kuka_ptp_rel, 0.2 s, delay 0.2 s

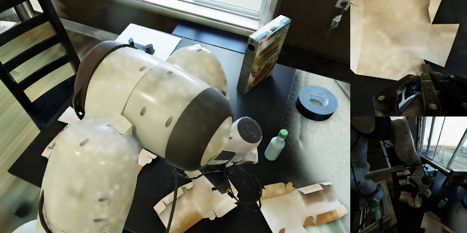R joints -22 31 -2 -133 48 161 -37, 449 -195 43, 13 20 -97, 49 84 24, 2. Camera 0 -175 955, 56 14 -81, 24 -97 0

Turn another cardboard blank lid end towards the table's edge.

PTP_REL {A1 2.55, A2 1.05, A3 0.34, A4 2.44, A5 -3.98, A6 -2.15, A7 -2.02}
GRIP(0.0)
